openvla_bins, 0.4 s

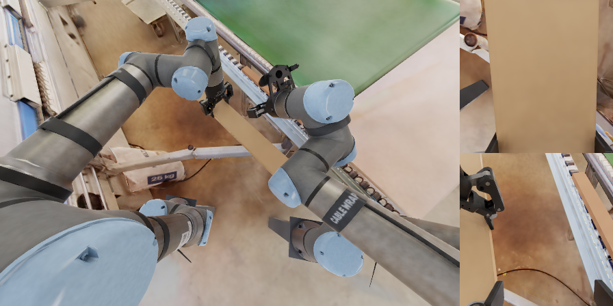R 117 -178 560, -22 -27 94, 90 -43 9, 87. L -44 -186 651, 9 37 92, 76 -63 18, 82. Camera 773, -8 -35 -94

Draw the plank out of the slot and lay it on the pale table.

124 128 136 128 128 128 254 174 108 131 129 138 153 179
